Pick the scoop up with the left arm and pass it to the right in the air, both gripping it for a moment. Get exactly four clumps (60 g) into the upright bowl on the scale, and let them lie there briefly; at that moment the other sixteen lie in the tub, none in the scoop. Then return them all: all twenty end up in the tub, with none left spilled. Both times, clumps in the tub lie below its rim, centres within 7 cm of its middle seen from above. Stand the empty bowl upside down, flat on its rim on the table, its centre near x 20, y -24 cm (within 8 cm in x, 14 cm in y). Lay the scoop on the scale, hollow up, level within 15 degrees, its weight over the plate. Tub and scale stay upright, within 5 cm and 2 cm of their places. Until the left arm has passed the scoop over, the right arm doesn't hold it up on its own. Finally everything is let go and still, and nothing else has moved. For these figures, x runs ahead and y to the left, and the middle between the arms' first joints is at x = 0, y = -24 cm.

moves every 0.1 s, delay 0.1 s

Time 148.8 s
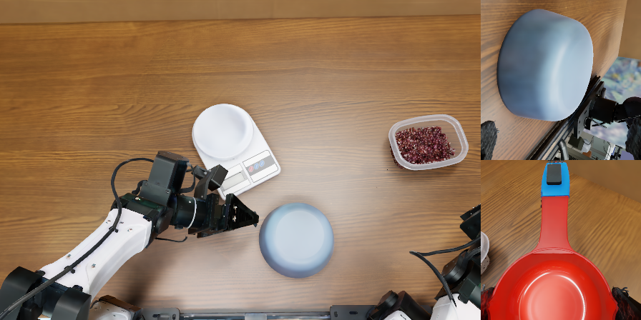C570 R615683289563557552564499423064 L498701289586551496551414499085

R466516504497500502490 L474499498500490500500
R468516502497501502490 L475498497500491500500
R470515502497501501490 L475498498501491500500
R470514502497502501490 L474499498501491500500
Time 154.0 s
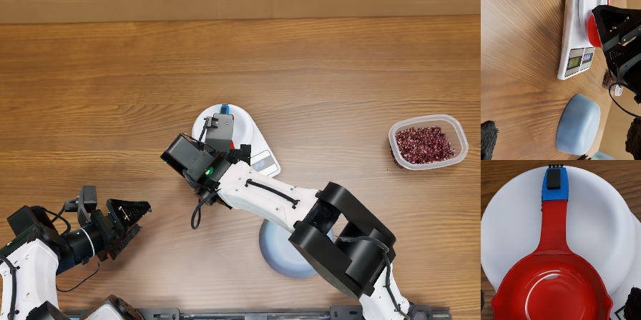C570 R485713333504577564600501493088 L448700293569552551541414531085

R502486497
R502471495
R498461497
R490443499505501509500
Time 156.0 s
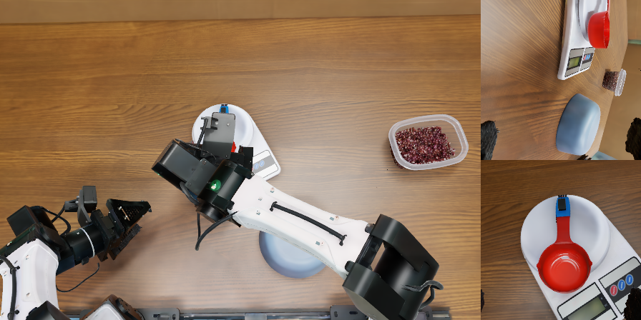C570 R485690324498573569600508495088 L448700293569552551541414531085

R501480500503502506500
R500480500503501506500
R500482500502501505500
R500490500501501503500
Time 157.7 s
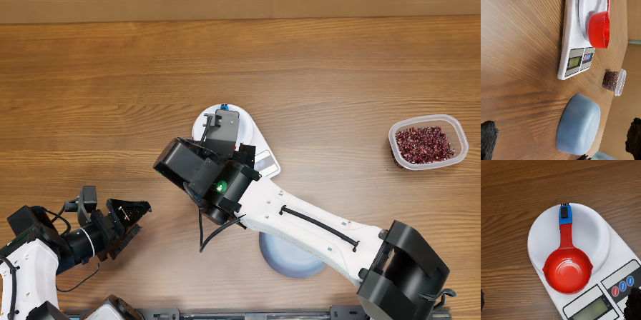C570 R485685324495571570599513493088 L448700293569552551541414531085

done
